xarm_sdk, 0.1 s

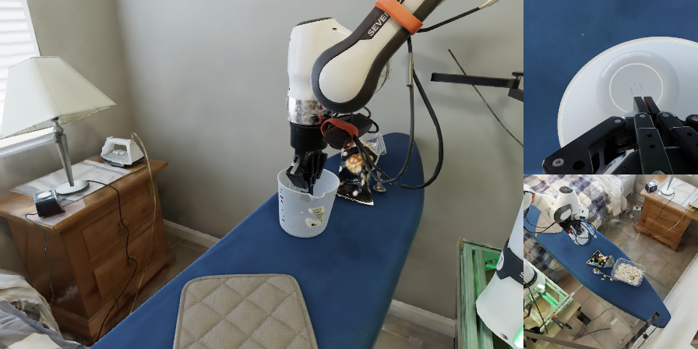R 415 -38 70, 0 -1 -100, 18 98 -1, 4. Camera 202 590 432, 41 -80 -43, -89 -45 -1
arm.set_servo_cartesian([415.1, -37.8, 69.5, -179.5, -0.1, 169.6])
arm.set_gripper_position(42)

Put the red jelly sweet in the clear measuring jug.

arm.set_servo_cartesian([413.3, -37.2, 54.9, -179.9, 0.1, 169.6])
arm.set_gripper_position(0)
